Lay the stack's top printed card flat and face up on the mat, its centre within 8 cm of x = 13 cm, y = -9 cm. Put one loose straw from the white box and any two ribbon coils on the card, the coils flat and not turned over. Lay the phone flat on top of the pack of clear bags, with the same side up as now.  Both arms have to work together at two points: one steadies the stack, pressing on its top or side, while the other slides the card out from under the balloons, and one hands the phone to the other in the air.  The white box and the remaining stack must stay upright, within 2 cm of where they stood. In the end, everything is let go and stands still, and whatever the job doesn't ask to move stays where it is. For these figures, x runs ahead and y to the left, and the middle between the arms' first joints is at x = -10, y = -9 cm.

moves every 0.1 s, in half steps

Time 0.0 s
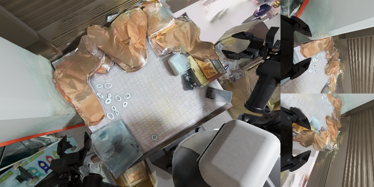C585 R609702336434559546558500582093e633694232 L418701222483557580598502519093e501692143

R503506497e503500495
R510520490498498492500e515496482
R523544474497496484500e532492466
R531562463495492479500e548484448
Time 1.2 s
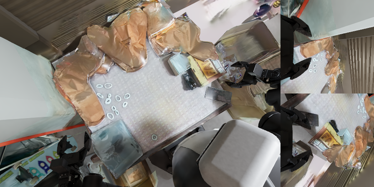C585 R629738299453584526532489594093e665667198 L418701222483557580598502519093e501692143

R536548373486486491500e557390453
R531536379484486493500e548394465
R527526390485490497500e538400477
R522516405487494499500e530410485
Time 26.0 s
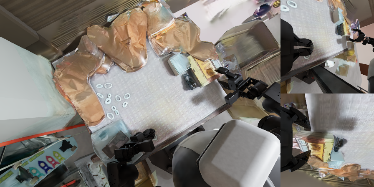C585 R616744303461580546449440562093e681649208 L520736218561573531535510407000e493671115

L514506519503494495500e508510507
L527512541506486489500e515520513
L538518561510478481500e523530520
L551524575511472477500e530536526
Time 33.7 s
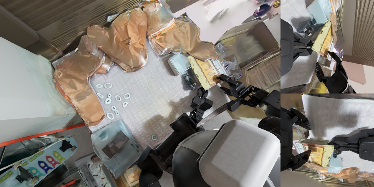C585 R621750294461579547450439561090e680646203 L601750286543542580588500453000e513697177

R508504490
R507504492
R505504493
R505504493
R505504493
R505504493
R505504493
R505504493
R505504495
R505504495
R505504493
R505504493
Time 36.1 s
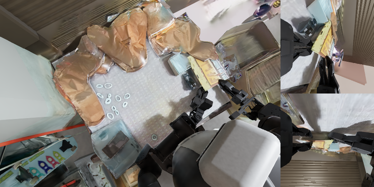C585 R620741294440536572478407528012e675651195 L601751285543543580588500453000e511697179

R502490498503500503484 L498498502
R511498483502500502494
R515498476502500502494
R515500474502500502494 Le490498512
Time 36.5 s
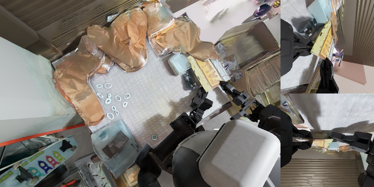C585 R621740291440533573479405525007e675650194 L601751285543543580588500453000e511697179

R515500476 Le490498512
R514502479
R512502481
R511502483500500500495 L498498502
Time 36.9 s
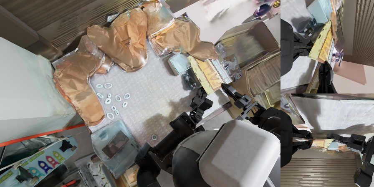C585 R623739287439532573480405525006e675648192 L601751285543543580588500453000e510697180

R511500483
R511502485
R509502486500500502495
R510500488 L498500502
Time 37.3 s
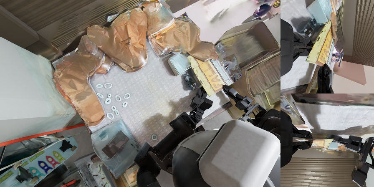C585 R625739285439531573481405524006e675647192 L600750286542543580588500453000e510697181

R508500488
R506500489
R506502490 Le492498510
R506502490 Le492498512
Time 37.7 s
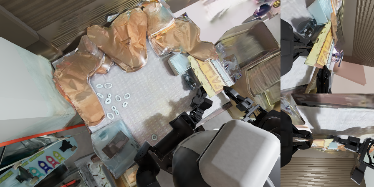C585 R626739283439531573481405524006e675646191 L600750286542543580588500453000e509696181

R506502489502500500495 L500500500
R508500488
R506500490
R506500490
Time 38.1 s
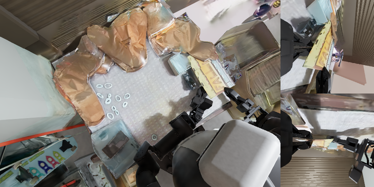C585 R627739281439530573481405523006e674646191 L600750286542543580588500453000e509696182

R506500490
R508502490
R508502490
R505502493
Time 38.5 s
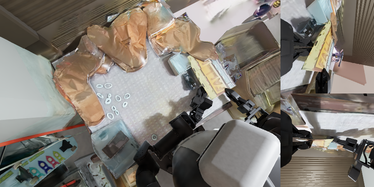C585 R628739280439530573481404523006e674645190 L600750286543543580588500453000e509696182

R503502495
R502502498
R502502498
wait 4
L496500499500504502500e490498500
L483496489499516504500e463496500
L466490475497530507500e428488497
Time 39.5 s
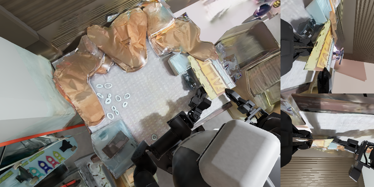C585 R628739280439530573481405523006e674645190 L598750284548544576584501446000e503695182

L443484457494540510500e402480493
L429476440490546512500e387468488
L418466426488548513500e382456485
L412460415489546515500e389448481
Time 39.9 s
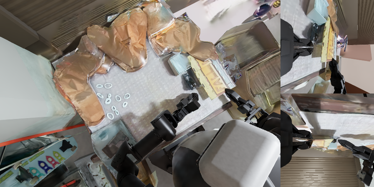C585 R628739280439530573481405523006e674645190 L584745270566554552561502421000e482689180

L414462415487538515500e405448480
L432468425488530513500e429454483
L459478452493518508500e457470489
L483492479497506503500e485488495
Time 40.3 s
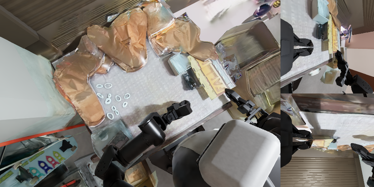C585 R628739280439530573481405523006e674645190 L572739259570561537546502411000e469681177

L500500490
L502502491
L503504493
L503504493
L505504493
L503504493
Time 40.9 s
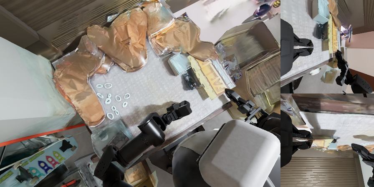C585 R628739280439530573481405523006e674645190 L572739258570562537546501411000e468680177

L503502495
hold
hold
L481508506498498502500e497498495
L425522521493488506500e487492478
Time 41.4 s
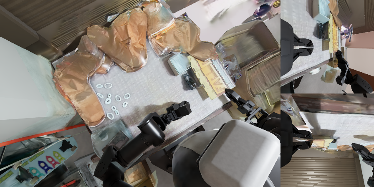C585 R628739280439530573481405523006e674645190 L570740258569563536547500412000e468680175

L347540538488472511500e473482453
L276552541485460518500e463470434
L227552527482456520500e459458425
L204538506482456522500e458450421
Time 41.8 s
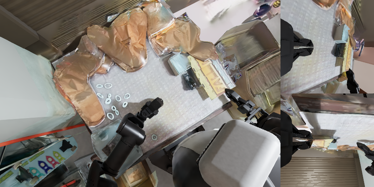C585 R628739280439530573481405523006e674645190 L525750263551574544568496427000e461674163

L206518485484458522500e461444425
L239498469486462519500e465442436
L292486468489470517500e473450453
L372484477494484511500e485468470
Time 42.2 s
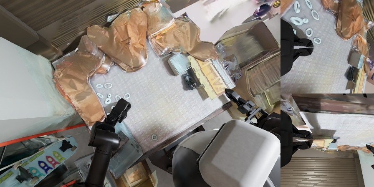C585 R628739280439530573481405523006e674645190 L478750258531583546583500444000e455664152

L449490491499494504500e495486487
L489498498
hold
hold
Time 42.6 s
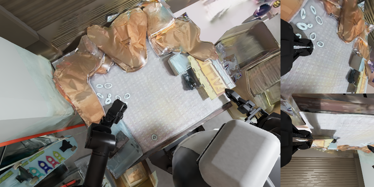C585 R628739280439530573481405523006e674645190 L474749257530584546584500446000e454663151

hold
hold
R496486493503498503495e502494500
R489452476510490508495e508474500
R476416458518480515496e516454500
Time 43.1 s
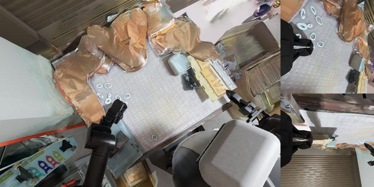C585 R627733276434524572484403518003e675642190 L474749257530584546584500446000e454663151

R470398447518474517500e520442506
R472404449514476517500e518444506
R480432464509482512500e512462508
R489468486505492505500e505484505
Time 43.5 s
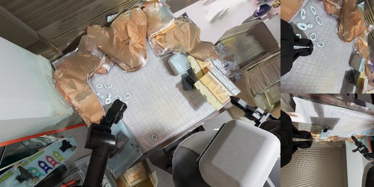C585 R623718267424513563490401508001e678633190 L474749257529584546584500446000e454663151

R494486501
R493490506
R493492506
R495492503
R495492503
R495494503
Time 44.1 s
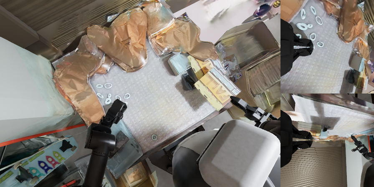C585 R622717267423512563491401507001e678633191 L474749257529584546584500446000e454663151

R497496503
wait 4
R483510498498498502500e498512502
R434534490493488504500e495538507
R372560475488476503500e491568514
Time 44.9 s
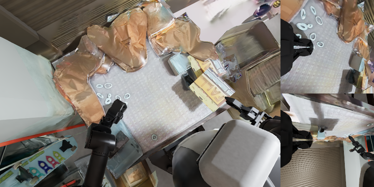C585 R613722265419513558491401510002e677638192 L474749257529584546584500446000e454663151

R318568466488464503500e485592524
R287564453490454500500e477608534
R282550448497450497500e469610546
R300536446503450493500e465602553
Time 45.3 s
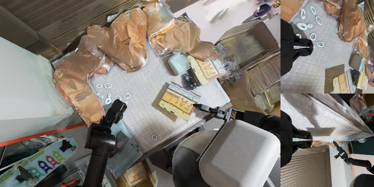C585 R577735256407519532485402514001e674656198 L474749257529584546584500446000e454663151

R331526449508454490500e465588553
R377516462512462491500e469566546
R427506475509476496500e480540531
R472502492504492499500e493516514
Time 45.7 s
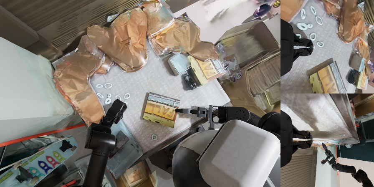C585 R551740248403524508476403503001e668669206 L474749257529584546584500446000e454663151

R493502497
R500502498
hold
hold
R504514499499500486514 L500500500500500500540
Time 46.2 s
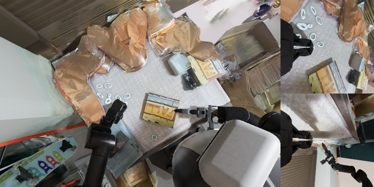C585 R550740247404526507474403502002e668670207 L474749257529584546584500446004e454663151

R506526499498500474508 L500500500500500500540
R506522499499500478513 L500500500500500500540
R508524498498500482508 L500500500500500500522
R510526498498500482506 L500500500500500500510
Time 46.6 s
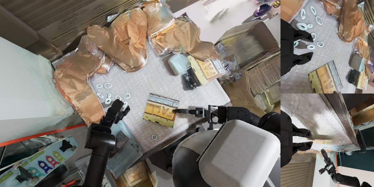C585 R551746247409542507458409503014e668669206 L474749257529584546584500446046e454663151

R504514499498500490500
R504514499498500492500
R506522501499500486500
R506524501499500486500
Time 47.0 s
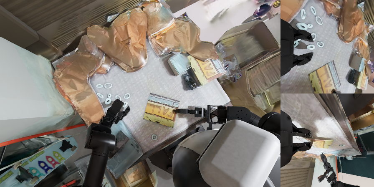C585 R553751247414550506450414504016e668669206 L474749257529584546584500446048e454663151

R502516500500500490500
R506504499
R510490498
R516490499
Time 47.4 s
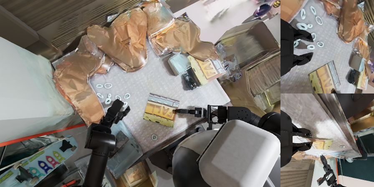C585 R554751247415553506447415504016e668668206 L474749257529584546584500446048e454663151

R516492499
R514492499
R512494499
R510494500
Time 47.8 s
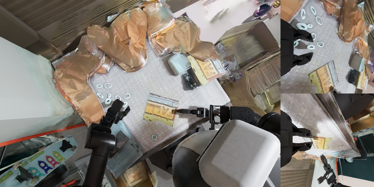C585 R557750247415553506447415504016e670666206 L474749257529584546584500446048e454663151

R510494498
R510494498
R510496500
R510496500
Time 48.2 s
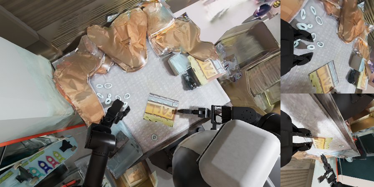C585 R558749247415553506447415504016e671665205 L474749257529584546584500446048e454663151

R510494500
R510494498
R508496500
R508496500
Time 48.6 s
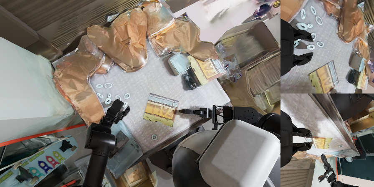C585 R560748246415553506447415504016e672663205 L474749257529584546584500446048e454663151

R510494500
R510494498
R508496498
R504498499
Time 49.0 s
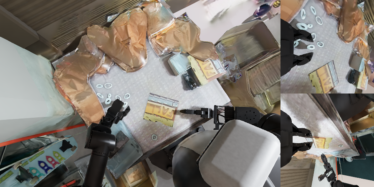C585 R561746246415553506447415504016e673662205 L474749257529584546584500446048e454663151

hold
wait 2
R499496506500502502500e500500500
R491486523499508506500e498504500
R479470546500514510500e494508499
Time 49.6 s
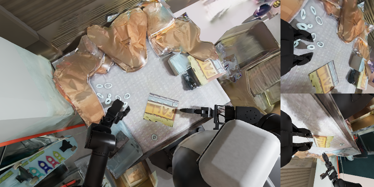C585 R560744249414551509450414506016e673662205 L474749257529584546584500446048e454663151

R470454568501520516500e492512500
R465436592503528522500e490516500
R467422610502534528500e486518501
R472410623501538533500e484522501
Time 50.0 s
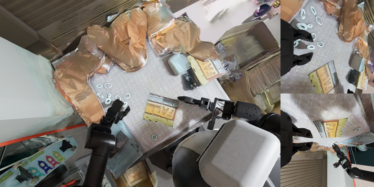C585 R554733266411538525464408514016e671664205 L474749257529584546584500446048e454663151

R485404636499542533500e482526502
R500398648498546537500e480528502
R517396652496550540500e477528505
R535402652493552541500e477530505
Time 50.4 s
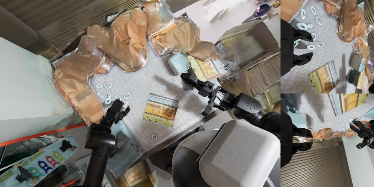C585 R556710300420514559501403524016e667670206 L474749257529584546584500446048e454663151

R553410646491554541500e473530506
R569426638487554542500e471532508
R578446624481552543500e469532509
R584466611478552542500e468532511
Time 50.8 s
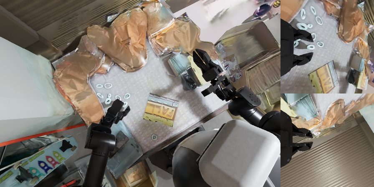C585 R573698328448503585540413528016e661676208 L474749257529584546584500446048e454663151

R582486593476548540500e466532514
R571510572470544539500e466532514
R563530556465540538500e464530514
R543542536465534536500e465530516
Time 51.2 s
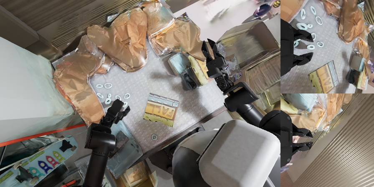C585 R588704341475515596571436529016e655682210 L474749257529584546584500446048e454663151

R525554519462528533500e463528516
R500558502462522531500e463526516
R483556487461516529500e463524518
R464556475461510527500e465522518
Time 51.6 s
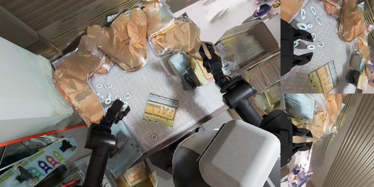C585 R588719340484540590587462533016e648687214 L474749257529584546584500446048e454663151

R452548468464506524500e465522518
R440538460468500521500e467520518
R435530455469496519500e469516517
R434520453471494517500e471516517
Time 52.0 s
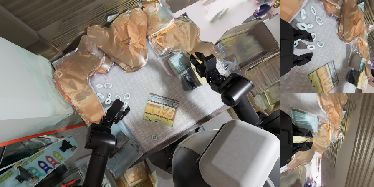C585 R578728331478558579590482539016e643690216 L474749257529584546584500446048e454663151

R439512456476492513500e472514514
R444504459482490512500e476510511
R451502462484492510500e480508511
R458498468487492507500e482508510
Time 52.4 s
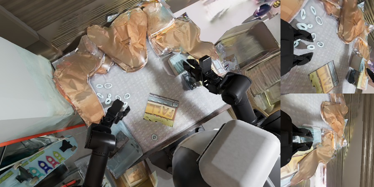C585 R566731320467568565588497547016e638692219 L474749257529584546584500446048e454663151

R469494480493494506500e487506507
R481496490495496505500e493502504
R493498497e496502501
R498496502
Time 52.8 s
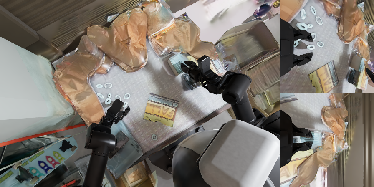C585 R563730318464570562587500550016e637693220 L474749257529584546584500446048e454663151

R496498501
R496498501
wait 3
R499510504 L500506500
R498522511 L500512498
R500530510 L502516498
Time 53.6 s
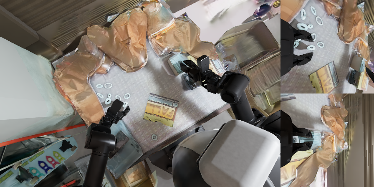C585 R562733319464569563587501549016e637693221 L473750258529584546584501446048e455663151

R500530508500496498500e532490524 L503518497
R499524506e534490525 L503514497
R503522503 L505520495
R500518500 L503528495
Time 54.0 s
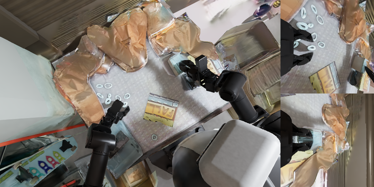C585 R562737321463569562586500551016e641692224 L473753257529584547584501446048e455664151

R502514500 L505526495
R503510497500500500485 L505512497498502500470
R501506496500500500485e513494505 L504504499500502500470
R503506495500500498491e512496508 L504502499500500500478
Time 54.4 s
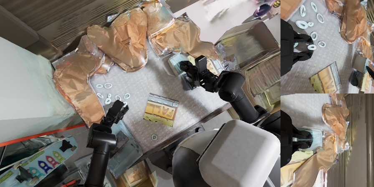C585 R562738321463569563586501550002e642691224 L473755257529584546584501445026e456665151

R503504497 L502504498500500500492
R502504498 L502504498498500500493
R502504498 L501504496498500498493
R502504498 L501504496498500500493
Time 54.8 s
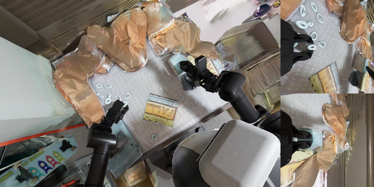C585 R562738321463569563586500551002e643691224 L474755257529584546584501445026e456665151

R502494498 L501498496500500500476
R502486498 L502494498
R500478502 L502492498
R497472507 L500488502
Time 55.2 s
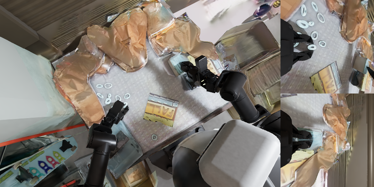C585 R562736320464570561586500551002e643691225 L474755256529584546584501445026e455665151

R497472507e505498515 L501486504
R497474507e510496516 L499484506
R500478508 L499484506
R497478507 L499486506
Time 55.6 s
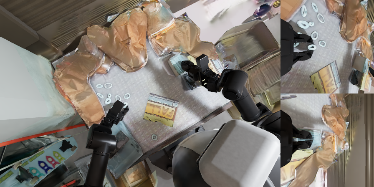C585 R562733320464570562586500551002e643691226 L474754256529584546584501445026e455664150

R497480507 L500486508
R497480507 L499486506
R497482505 L498486509
R497482505e507496513 L498486509
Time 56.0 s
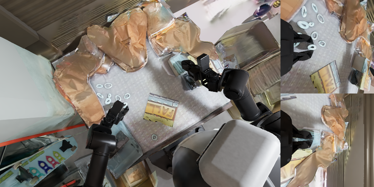C585 R562731320464570562586500551002e643691227 L474753256529584545584500445026e455663150

R497482505e510496516 L500486508
R499482506 L498486509
R497484507 L498486509
R497482507 L498486509
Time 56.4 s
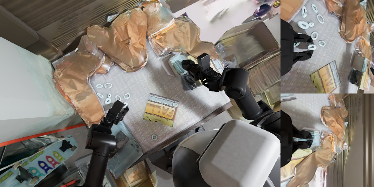C585 R562729320464570562586500551002e644691229 L474752256529584545584500445026e455663150

R497482505 L498486509
R497482505e507496513 L498486509
R497482505e510496516 L498486509
R499486506 L498486509
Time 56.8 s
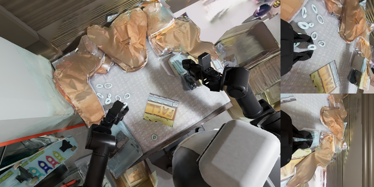C585 R562728320464570562586500551002e644690230 L474751256529584545584500445026e455663150

R497490505 L498488509
R499492506 L500490508
R499492504 L500490508
R499492504 L500490508
